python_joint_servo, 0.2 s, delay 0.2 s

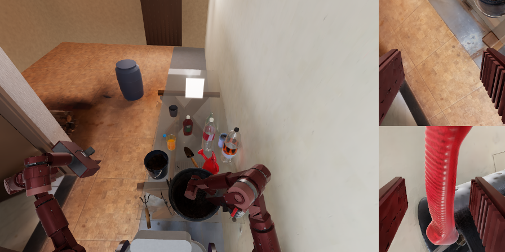R joints 48 109 -47 -103 -32 -92 90, 272 -339 190, -26 -77 -58, 24 53 -82, 40. L joints -29 52 -42 -109 -101 127 -35, 382 367 473, 56 -2 -83, -53 -78 -33, 51. Camera -41 -58 1160, 68 -1 -73, 2 -100 3
right.servo_j([0.831, 1.900, -0.817, -1.797, -0.556, -1.608, 1.580])
right.gripper.move(0.040)
left.servo_j([-0.500, 0.913, -0.735, -1.907, -1.755, 2.210, -0.614])
left.gripper.move(0.051)

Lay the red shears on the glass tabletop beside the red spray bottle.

right.servo_j([0.836, 1.899, -0.814, -1.801, -0.558, -1.603, 1.587])
right.gripper.move(0.031)
left.gripper.move(0.050)
